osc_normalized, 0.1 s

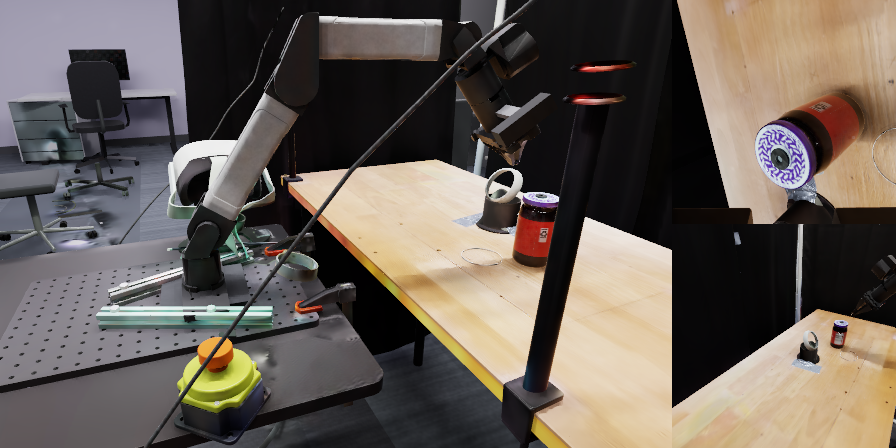R 557 -42 205, 59 -10 -80, -79 11 -60, 8. Camera 8 -718 398, 28 89 -37, 95 -30 0

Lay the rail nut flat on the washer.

[-0.001, -0.002, -0.002, 0.000, 0.000, 0.000, 0.94]
